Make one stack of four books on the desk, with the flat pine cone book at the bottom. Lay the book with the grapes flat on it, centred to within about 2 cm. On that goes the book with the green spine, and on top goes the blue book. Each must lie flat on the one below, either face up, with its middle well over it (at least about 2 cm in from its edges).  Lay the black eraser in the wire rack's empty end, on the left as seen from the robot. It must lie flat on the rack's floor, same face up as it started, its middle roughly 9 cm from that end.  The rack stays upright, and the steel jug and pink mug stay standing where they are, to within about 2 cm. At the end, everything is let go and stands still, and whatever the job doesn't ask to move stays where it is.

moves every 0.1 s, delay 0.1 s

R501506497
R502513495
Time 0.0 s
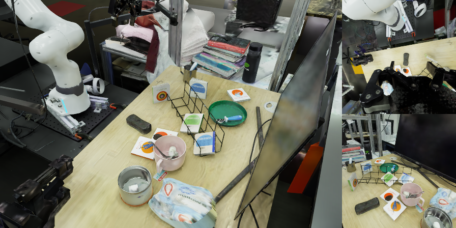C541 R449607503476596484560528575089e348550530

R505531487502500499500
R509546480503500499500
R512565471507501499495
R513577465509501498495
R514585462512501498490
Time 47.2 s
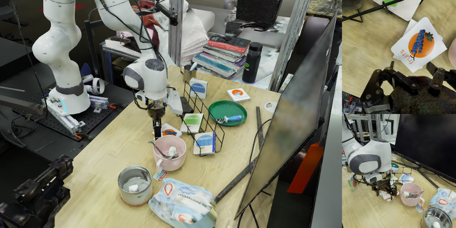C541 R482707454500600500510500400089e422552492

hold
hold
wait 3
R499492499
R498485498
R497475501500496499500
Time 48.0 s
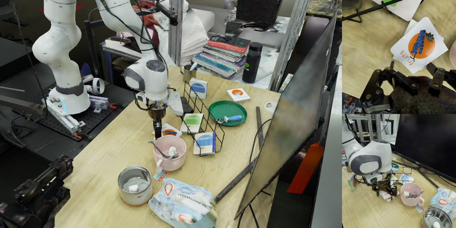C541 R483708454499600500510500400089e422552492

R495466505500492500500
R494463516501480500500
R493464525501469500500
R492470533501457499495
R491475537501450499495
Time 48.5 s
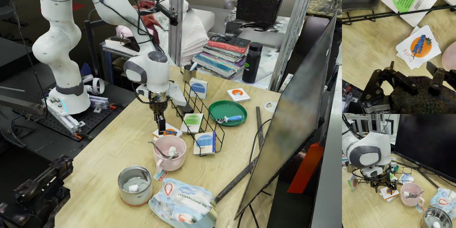C541 R484699457499600500529500404088e416548494

R490479538501446500491
R490480536501444500495
R490481535501443500491
R491481534501443500495
R491481534500443500489
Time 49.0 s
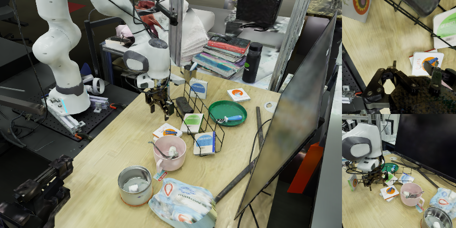C541 R485693470499600500581500442076e409545498

R491480534500443500494
R491480534500443500489
R491480533501443500495
R491480532501442500491
R491481532501442500495
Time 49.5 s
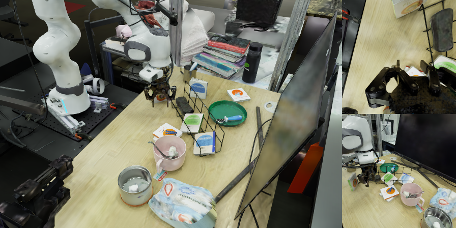C541 R486688482499600500600501507061e403542501

R491481532501443500489
R491481532501443500494
R491481532501443500493
R491481532501443499500
R491481532501443499500
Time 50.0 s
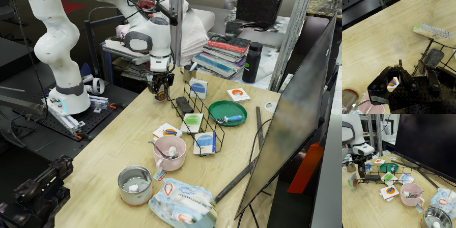C541 R486682493499600500572501570049e397541504

R491481532501443500500
R491481533501443500500
R492481532501443500500
R493481532501445500500
R494481532501448500500
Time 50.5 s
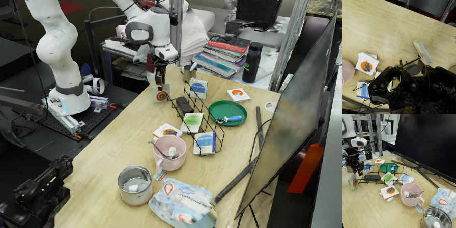C541 R486676504499600499510501599048e391540506

R495481532501457500500
R497482533502465500500
R497489527502476500500
R497495522502485500500
R497499514502491500500
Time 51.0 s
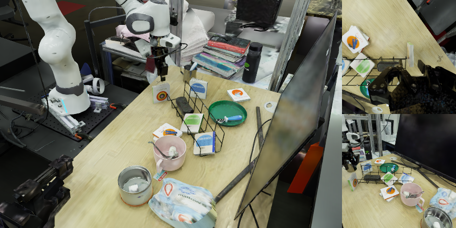C541 R486671515500600499466501594048e388539507

R497499508502494500500
R497499505502496500500
R497499504502496500500
R497499504502497500500
R497499504502497500500
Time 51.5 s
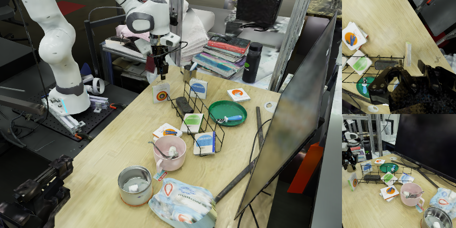C541 R486671517500600498463502593048e387539507

R498499504502498500500
R498499503
R498499501
R498499500
R498499499
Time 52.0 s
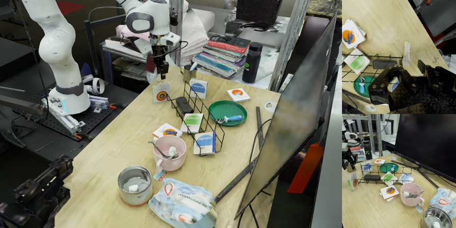C541 R486671518500600500461500592048e387539507

R498499499
R498500499
hold
hold
hold
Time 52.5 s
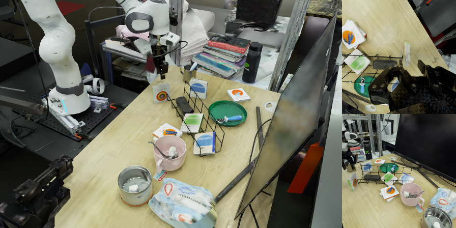C541 R485671518500600500461500592048e387539507

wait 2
R501505500
R501511500
R502522500
R504533501
R507540501
R508544501
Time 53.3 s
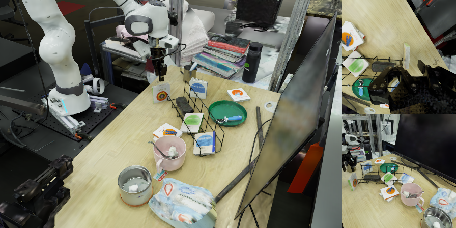C541 R484675517499600500461500592048e389540507

R509537502500501499481
R509530502500501499481
R509520502500501499485
R509512502500501498495
R508507502500501498471
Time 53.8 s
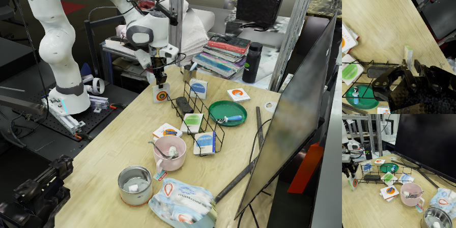C541 R483685517498600500461499592029e397541508

R507505501500501498470
R506505501500501498474
R506505501500501498484
R506505501500501498487
R506505501500501498487
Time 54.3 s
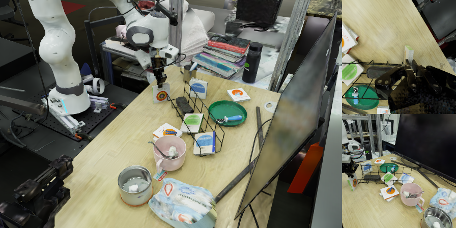C541 R483685517498600500461499592013e398541508

R506505501500501498487
R506505501
R505505501
R503505501
R502505501
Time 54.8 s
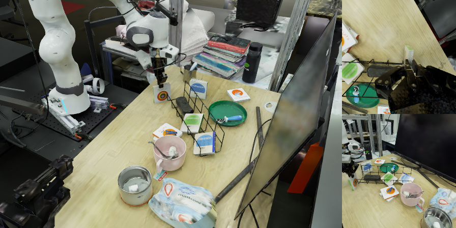C541 R484685517500600500461500592013e398541508

R502505501
R501505501
R501505501500501500514
R501505501500501500513
R501505501500501500513
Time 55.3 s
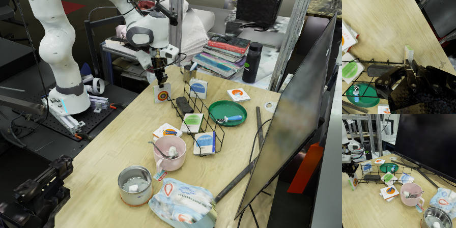C541 R485685518500600500461500592017e398541508

R500504501
hold
R500498500
R501496500
R501496499
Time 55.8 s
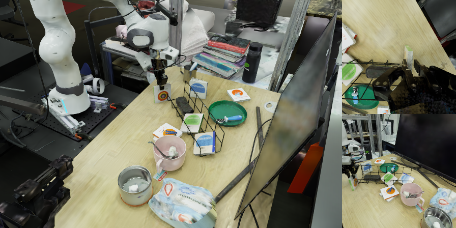C541 R485687518500600500461500592027e400542508

R501496500
R501496500
R501497500
R502499501
R503501501
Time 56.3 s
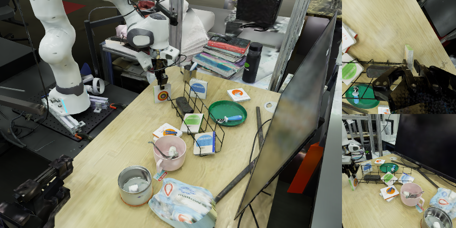C541 R485687518500600500462500592027e400542508

R504503501
R505505501
R504505501
R503506501
R502506501500499501473
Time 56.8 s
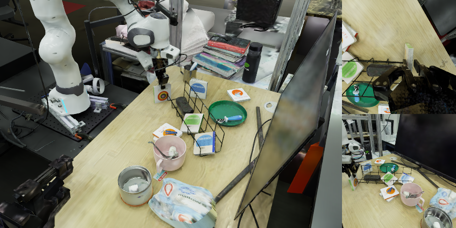C541 R486686518501600501462500592027e400542508

R502506500500499501473
R502506500500499501477
R502506500500500501486
R502506500500500501486
R501506500500500501486
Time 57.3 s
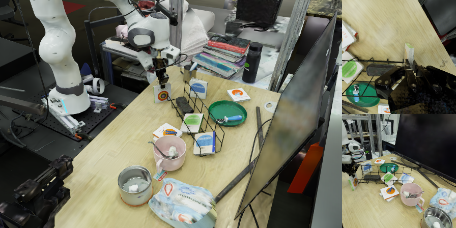C541 R487686518501600501462500592014e400542508

R501506500
R500506500
R500506500
R500506500
R499506500
R499506500
R499506500
R499506500
R499506500
R499506500
R499506500
R499506500
R499499500
R499493500
R499476504
R497460508
R496449506497500501490
R494442503495501500490
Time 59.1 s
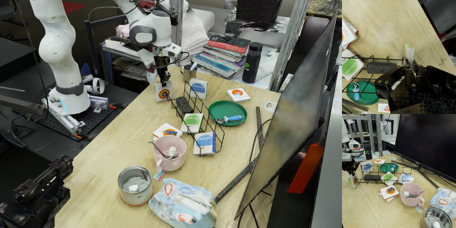C541 R488683520501600501461500592014e399541509

R494447485486504498490
R494455467478506496490
R495466446469508494490
R496475433464510492490
R498482426460511490490
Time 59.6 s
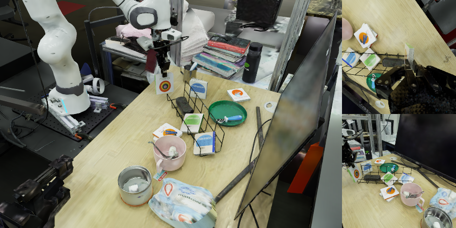C541 R489668512504598479467521592014e388540509

R499486424459511488490
R500490427461510487490
R501494432463509487490
R501500437471507490490
R502503441478505492490
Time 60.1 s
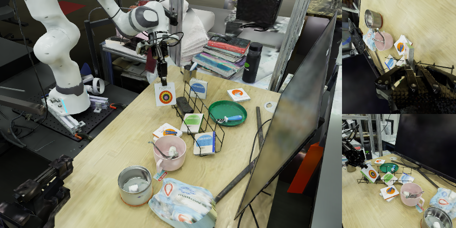C541 R490665486512576436483565574014e391540511

R504512441487503495490
R504520440492502497490
R503528452495501498490
R504536466
R505532482
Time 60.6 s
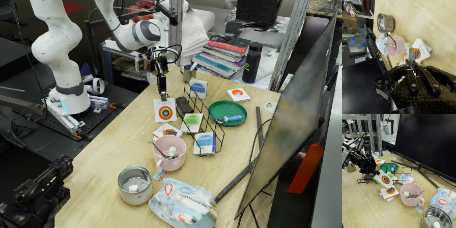C541 R490672466512565425489576564014e401542507

R506526492
R507514496
R507505497
R506498496
R504496496
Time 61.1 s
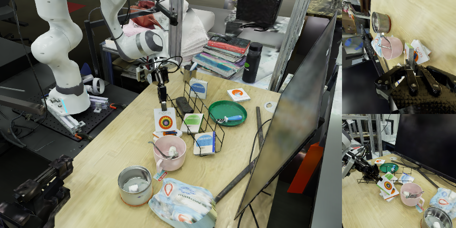C541 R490681464511565425489576564014e410545503

R503495496
R503495496
R502496496
R501497498
R500497500
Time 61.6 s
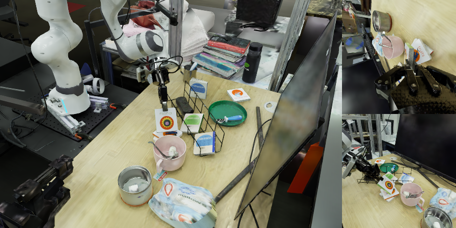C541 R491680463513564425490577564014e410545503

R500497501
R500497502
R499498501
R499498500
R498499500
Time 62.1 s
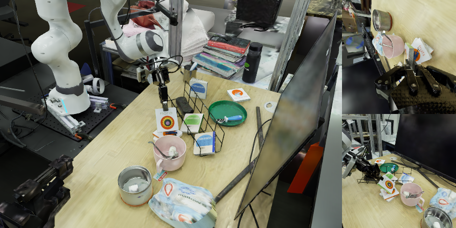C541 R492680463514564424490577563014e410545503

R498499500
R498500500
R497500500
R497500500
R498500500
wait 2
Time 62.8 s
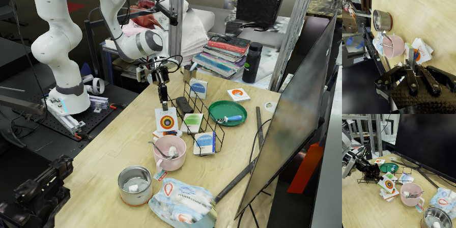C541 R491680463514564424490577563014e409544503

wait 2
R500505500
R500509500500498500490
R502516500
R504522500
R506524500
R507524500
R508519500
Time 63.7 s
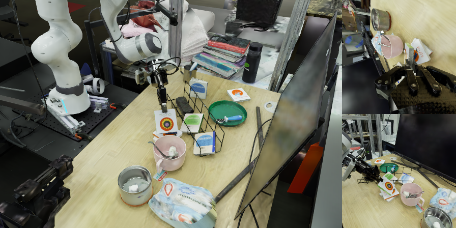C541 R490683463515564425489577563014e411545503

R510513499
R510515501500500500514
R509518503500500500512
R507523505500500500523
R507526507500500500514
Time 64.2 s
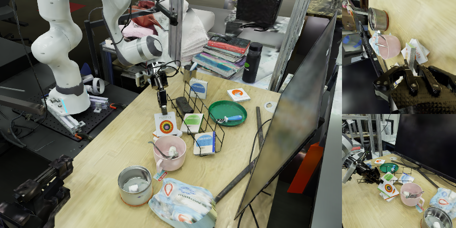C541 R491687464515564425488577563024e414547502

R507529504500500500522
R508530500499501500516
R508531497499501500521
R509532495499501500512
R508525498498501500511
